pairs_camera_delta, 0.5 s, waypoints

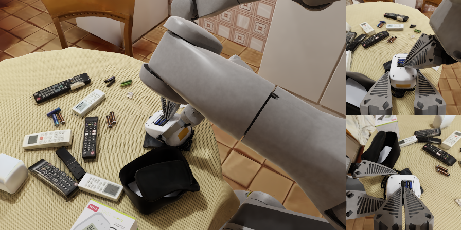R -14 0 1066, -17 91 38, -80 -35 48, 3. L 8 30 1047, -41 36 84, 58 -60 55, 92. Camera 865, 0 -66 -75

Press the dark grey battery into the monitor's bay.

R: position x=+3 y=+6 z=+3 rotation rx=-0.1 ry=+0.3 rz=+0.0 grip=-3 | L: position x=+0 y=-1 z=+0 rotation rx=+0.2 ry=+0.1 rz=+0.0 grip=-40
